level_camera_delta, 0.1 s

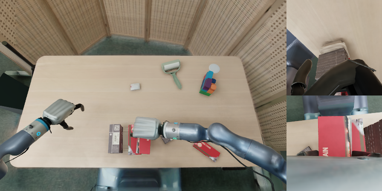R 4 694 73, -3 93 -36, -99 1 10, 56, tips -20 90 123, -37 135 138, -41 83 88, -49 72 69, -62 80 53. L -300 686 153, 43 88 -19, 41 0 91, 78, tips 17 76 132, 31 140 140, 31 77 82, 45 70 68, 61 81 61. Camera 897, 0 93 36, 100 0 0

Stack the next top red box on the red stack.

R463505497502487506473t500500500i500500500r500500500l500500500 L500500500500500500504t500500500i500500500
